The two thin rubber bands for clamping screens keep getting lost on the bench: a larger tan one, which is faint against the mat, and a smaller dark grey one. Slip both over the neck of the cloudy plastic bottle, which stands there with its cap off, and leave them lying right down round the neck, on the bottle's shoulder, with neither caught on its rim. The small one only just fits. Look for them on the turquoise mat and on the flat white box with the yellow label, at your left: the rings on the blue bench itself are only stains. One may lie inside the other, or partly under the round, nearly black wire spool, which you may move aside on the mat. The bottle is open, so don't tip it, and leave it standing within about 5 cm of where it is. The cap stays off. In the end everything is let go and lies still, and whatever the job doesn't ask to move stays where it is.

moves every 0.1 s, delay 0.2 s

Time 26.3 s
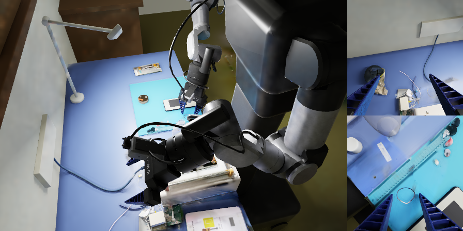C549 R515708433480590461410500544054e528607513 L469645322419558490490503599104e576641339

R500502500
hold
hold
hold
R500500499499500500478
R500500499499500500478
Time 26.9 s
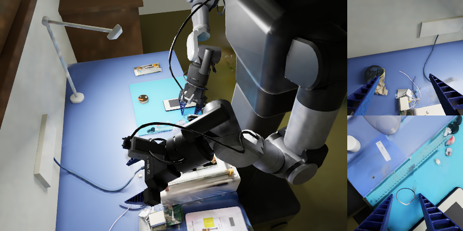C549 R515709433480590461410500544053e528608512 L469645322419558490490503599104e576641339

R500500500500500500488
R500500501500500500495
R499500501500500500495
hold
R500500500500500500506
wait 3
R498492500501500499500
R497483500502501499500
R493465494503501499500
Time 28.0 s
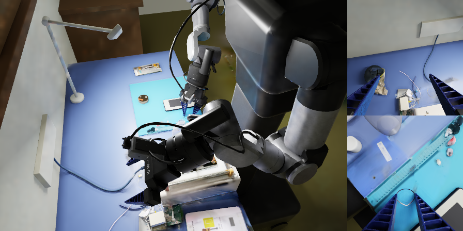C549 R515709433481590461410501544036e527607512 L469645322419558490490503599104e576641339

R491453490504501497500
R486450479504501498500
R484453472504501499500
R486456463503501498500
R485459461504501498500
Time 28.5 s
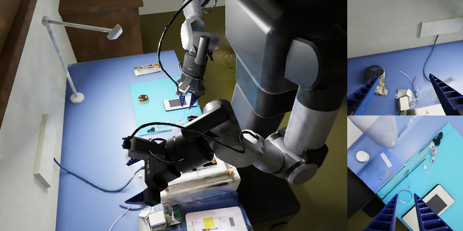C549 R512691430485594470412501548033e518603509 L469645322419558490490503599104e576641339

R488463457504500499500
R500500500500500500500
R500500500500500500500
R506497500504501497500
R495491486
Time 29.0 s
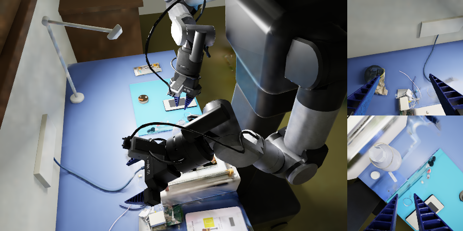C549 R508679419487596476413501549033e505608495 L469645322419558490490503599104e576641339

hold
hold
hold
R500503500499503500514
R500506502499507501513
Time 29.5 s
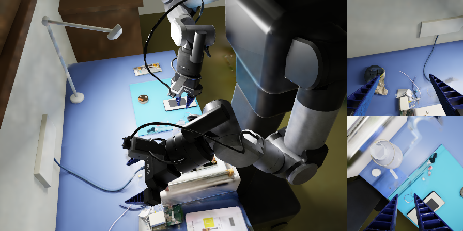C549 R508677418488597478413501550033e504609493 L469645322419558490490503599104e576641339

R501510507500511500507
R503512508500513500500
R503511506500511500500
R504511506500511499500
R502512507500513500500e507504503
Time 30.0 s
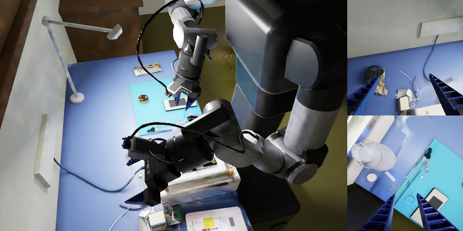C549 R507681420483596479423500563045e507611494 L469645322419558490490503599104e576641339

R503511506500510500500e505503502
R503511506500510500500
R502512508500513500500
R503511506500511500500
R504511506500511500500
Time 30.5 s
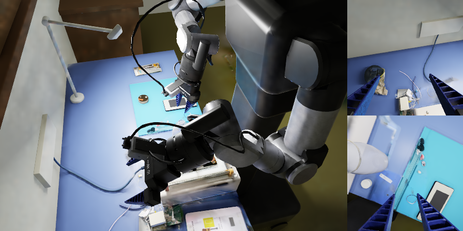C549 R507686423478596483438500578045e511614495 L469645322419558490490503599104e576641339

R504512507500513500500
R504510507500510500500
R505510506500510500500
R505512507499513500500
R505511506499511499500e507504501
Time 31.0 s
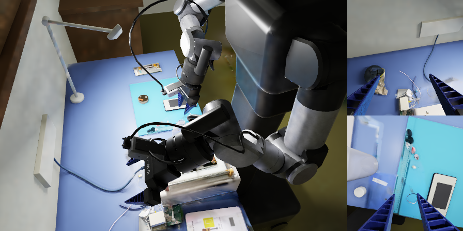C549 R508691427474596488456500590045e517618496 L469645322419558490490503599104e576641339

R506510506500511499500e506504500
R504510507500512501500
R506510506500511500500
R507509505500510499500
R505508504500509500500
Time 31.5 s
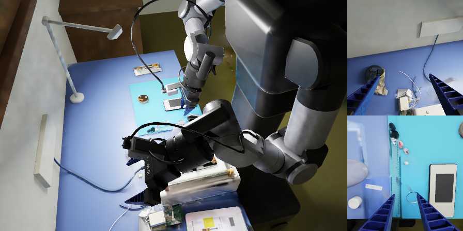C549 R509697430471595493476500597045e521620497 L469645322419558490490503599104e576641339

R505508505500509500500
R505507504500508500500
R504506504500507500500
R504505503500507500500
R504505503500506500500
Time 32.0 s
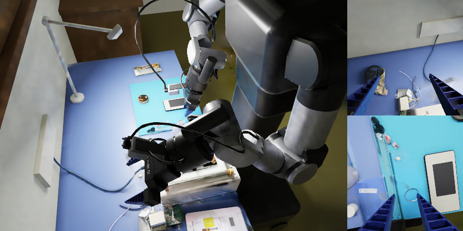C549 R512700433470595497492500600045e526623497 L469645322419558490490503599104e576641339

R504505502499506500500
R503504502499505500500
R503504501500505500500
R502503500500504500500
R502503501500503500500e499500499
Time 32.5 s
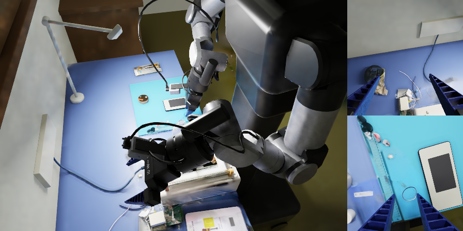C549 R513703434470595500503500600045e529624497 L469645322419558490490503599104e576641339

R502503502500504501500e500500500
R502503502500504501500
R503504502500505500500
R504504502499505500500
R503504502499505500500
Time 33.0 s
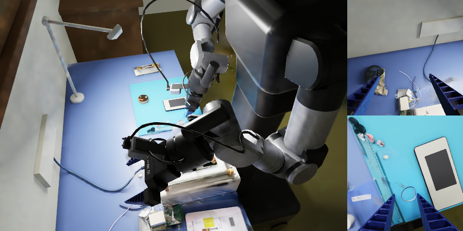C549 R514704435469595503510500599045e530625497 L469645322419558490490503599104e576641339

R503504503500505500500
R502503502500504500500
R502501500
hold
hold
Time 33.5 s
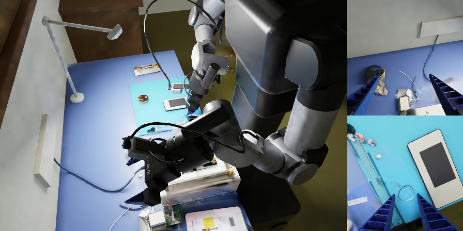C549 R515706437469595505518501598045e532626497 L469645322419558490490503599104e576641339

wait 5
R500502500
R501504499
R502505499
R502505499
R502505499
R502505499
R502506499
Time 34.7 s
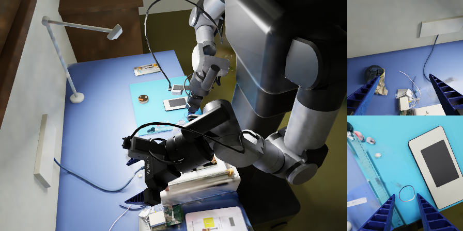C549 R515708436469595505518501598045e533626496 L469645322419558490490503599104e576641339

R501504500
R501502500
hold
hold
hold
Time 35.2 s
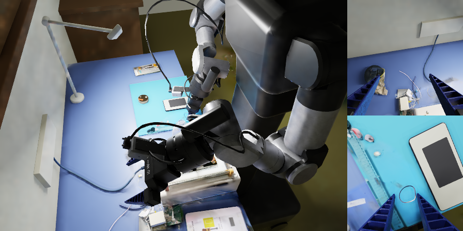C549 R515709436469595505518501598045e533627496 L469645322419558490490503599104e576641339

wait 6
R502501501501500500482
R502501502501500499482
R502500500500500499489
R501500501500500500495
R501500501500500500495
R501500501500500500495
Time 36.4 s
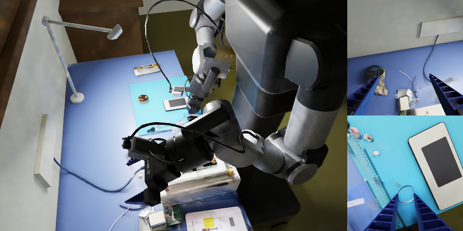C549 R516709436470595505518500598032e533627495 L469645322419558490490503599104e576641339

R501500501500500499505
hold
hold
hold
hold
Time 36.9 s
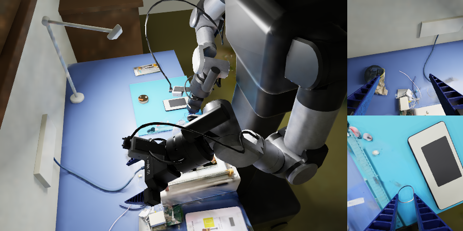C549 R516709436470595505518501598032e533627496 L469645322419558490490503599104e576641339

R500498500
R500497500
R498496500
R498496500
R497497499
R497499499
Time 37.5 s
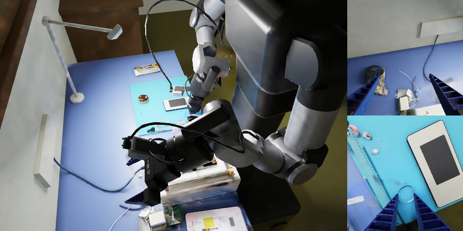C549 R517709436471596505518500598032e533627496 L469645322419558490490503599104e576641339

R497499499
R497499499
R497499499
hold
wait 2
R499494500501498500500
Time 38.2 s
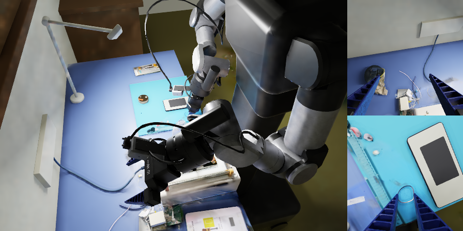C549 R516708436471595505518500598032e532626496 L469645322419558490490503599104e576641339

R498488499501497499500
R496479497500495497500
R493473498500493497500
R491469492500491497500
R491468486500491496500
R488468480499491496500
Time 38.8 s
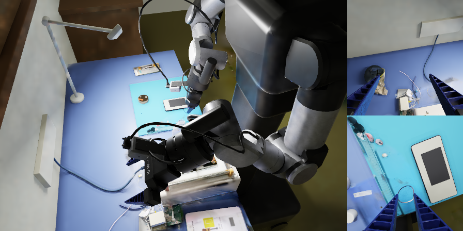C549 R515699436474597504509498600032e527624495 L469645322419558490490503599104e576641339

R488470477499491496500e463490480
R489472475500491496500e459487476
R488473474500490497500
R490475473500491497500
R492476472500491496500e468484470
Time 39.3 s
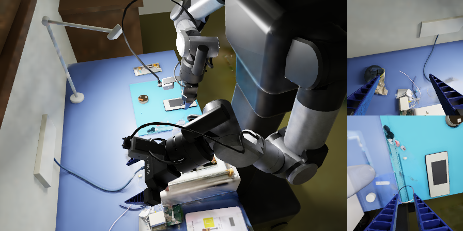C549 R510684425483598501491498600032e511620486 L469645322419558490490503599104e576641339

R494477470500491496500e466479468
R493478469500491497500
R497485476500493497500
R498491483500496498500e483483483
R500494488501496498500e483479486
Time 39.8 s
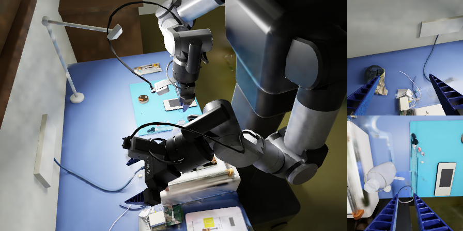C549 R507672411490599499475499597032e498614471 L469645322419558490490503599104e576641339

R497494490501496499500
R499494490500497499500
R501495491500498499500e489483491
R501496492500498499500e487478491
R498497493501498499500
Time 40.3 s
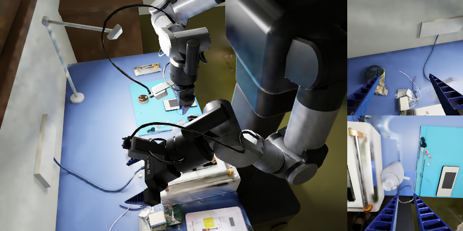C549 R507669404493600498469499595032e492607464 L469645322419558490490503599104e576641339

R499497494501498499500
R500497493e492483492
R500497494500498499500e490478493
R498497496
R499498497501499499500
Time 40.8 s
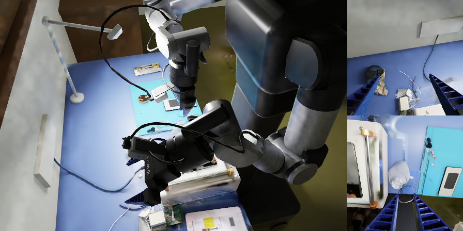C549 R508667400495600498465500594032e488599460 L469645322419558490490503599104e576641339

R501498496e494485495
R500498496500499500500e494481495
R498498497500498500500
R500499498
R500498496
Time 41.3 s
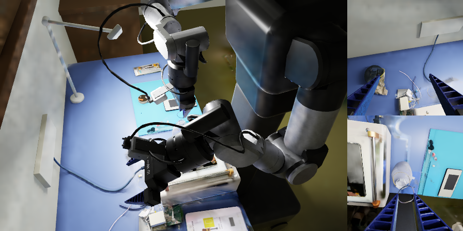C549 R507665398496600499462500593032e485592457 L469645322419558490490503599104e576641339

R501497495500499499500e497489494
R500498496e496487494
R498498497501499500500
R500498497501499499500
R501499496
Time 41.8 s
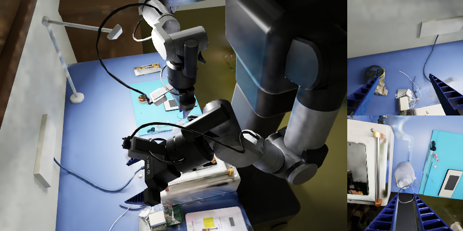C549 R507664396497600499461500592032e484589455 L469645322419558490490503599104e576641339

R500499498
Re499495500
hold
hold
hold
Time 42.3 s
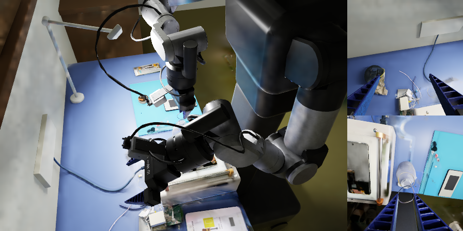C549 R507663395498600499460500592032e484587453 L469645322419558490490503599104e576641339

hold
R499506500e500501501
R497516500e500502500
R497519499e501502500
R499511500e500501500
R501503500
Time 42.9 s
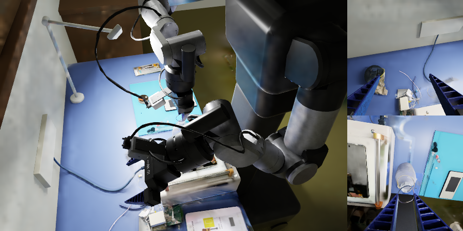C549 R506668395498600499461500592032e484587453 L469645322419558490490503599104e576641339

R501500499
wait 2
R500502499
R500504499
R500505500
R501503500
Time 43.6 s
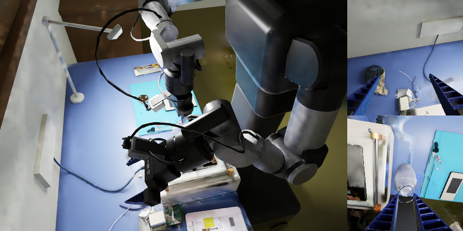C549 R506669395498600499460500592032e484588453 L469645322419558490490503599104e576641339

R501503500
R501504499
R502504500
R503503501
R504502502
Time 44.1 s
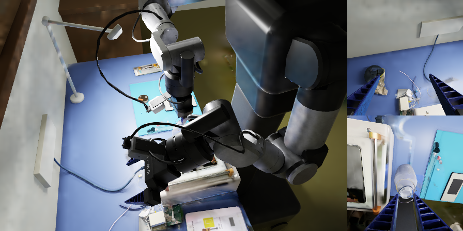C549 R506671395498600499460500592032e484589453 L469645322419558490490503599104e576641339

R504502502
R502503501
R501504500
R501504500
R501504500
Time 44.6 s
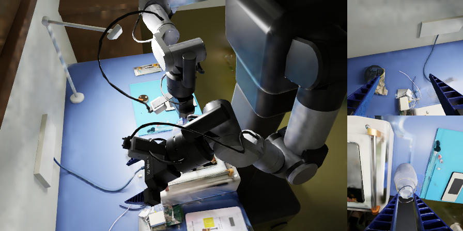C549 R507672395498600499460500592032e484589453 L469645322419558490490503599104e576641339

R500505500
R500504500
R500502500
hold
hold
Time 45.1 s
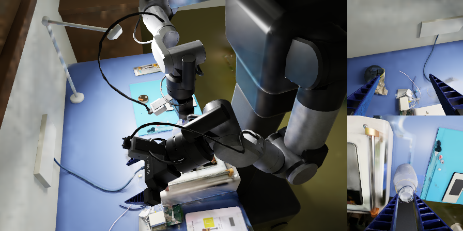C549 R507674395498600499460500592032e485590453 L469645322419558490490503599104e576641339

hold
R501500500499499500540
R501499500499499500540
R500494500500500500535
R499488500500500500516
R497477516500500501505
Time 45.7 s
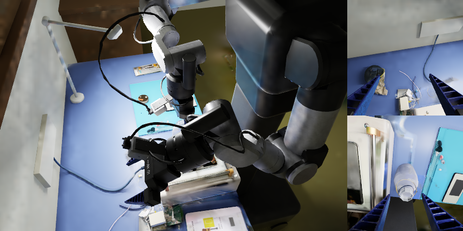C549 R507674395498600499460500592069e485590455 L469645322419558490490503599104e576641339

R495471534
R495469540
R496469540
R498481523
R499494505
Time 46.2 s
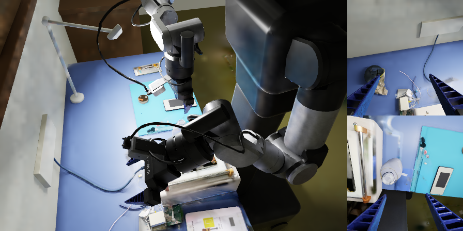C549 R506662409498600500460500592079e483583465 L469645322419558490490503599104e576641339

hold
hold
hold
hold
hold
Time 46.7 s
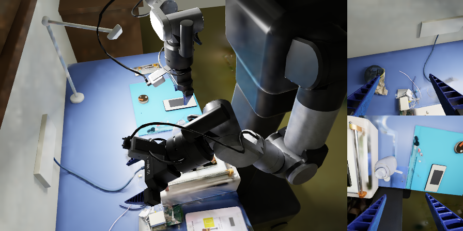C549 R505659413498600499460500592079e484580471 L469645322419558490490503599104e576641339

hold
hold
hold
hold
hold
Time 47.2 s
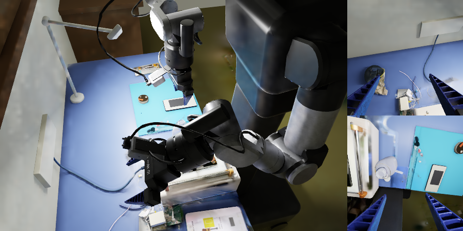C549 R505659412497600499460500592079e484580471 L469645322419558490490503599104e576641339

hold
hold
hold
hold
hold
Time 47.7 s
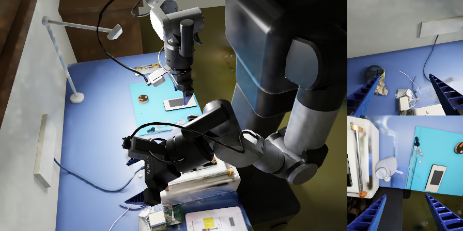C549 R505659412497600499460500592079e484580471 L469645322419558490490503599104e576641339

done
